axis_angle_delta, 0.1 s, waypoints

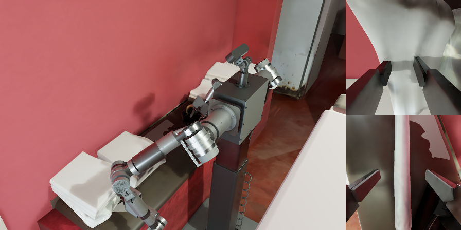R 445 -301 115, 30 43 -85, 93 -31 18, 73. L 372 563 175, 100 -2 1, 1 0 -100, 30. Camera -504 1268 1400, 49 -67 -56, -81 -59 0

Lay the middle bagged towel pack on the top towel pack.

right position: 1.1 1.1 -2.5; rotation: -0.23 0.54 -0.81 0.3; gripper: 7.4
left position: -0.1 -0.1 -1.1; rotation: -0.05 0.98 -0.17 2.4; gripper: 7.2
